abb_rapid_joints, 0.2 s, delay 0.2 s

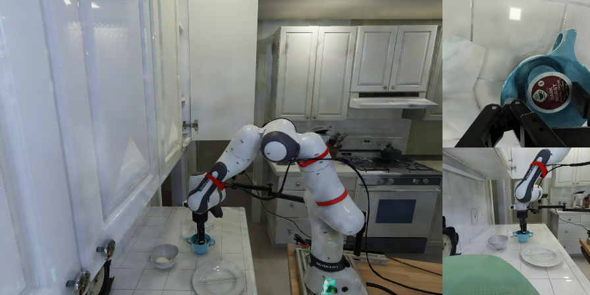R joints 22 25 -34 -127 24 144 -48, 528 -124 55, -2 0 -100, -31 95 1, 54. Camera 261 850 758, 17 -96 -23, -99 -17 0
MoveAbsJ [22.0,24.9,-34.3,-126.6,23.7,144.3,-48.0], vmax, fine, tool0;
g_MoveTo 53.7;

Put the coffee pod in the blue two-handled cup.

MoveAbsJ [21.7,26.2,-34.0,-125.8,24.3,144.8,-48.5], vmax, fine, tool0;
g_MoveTo 53.9;
